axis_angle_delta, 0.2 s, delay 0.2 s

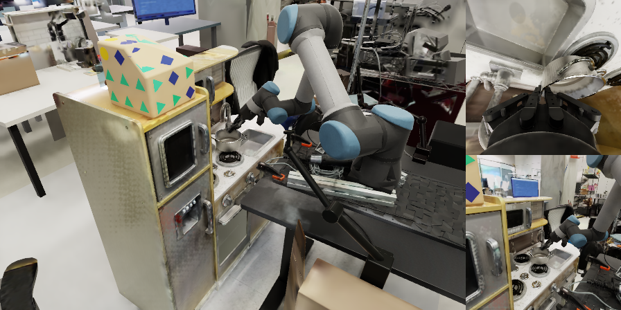R 683 -145 160, 58 28 -76, -44 90 0, 8. Camera -86 940 869, 48 -69 -54, -82 -57 0

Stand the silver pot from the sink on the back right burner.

position: 1.7 3.2 -0.1; rotation: -0.01 0.01 -1.00 13.0; gripper: 0.0
